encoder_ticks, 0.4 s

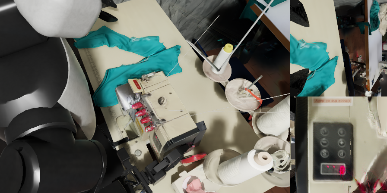R joints 49 -30 13 -122 72 19 -26, 320 -237 106, 99 11 -4, 4 0 100, 91. L joints 12 14 44 -131 -17 56 -80, 380 434 177, 75 -33 -57, -38 -93 4, 92. Camera 89 -356 834, 24 45 -86, 88 -48 0
2602,1704,2200,657,2868,2268,1756,91,2180,2211,2554,554,1857,2681,1138,92

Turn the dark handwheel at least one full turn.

2550,1735,2219,755,2884,2252,1622,90,2180,2211,2554,554,1857,2681,1138,92
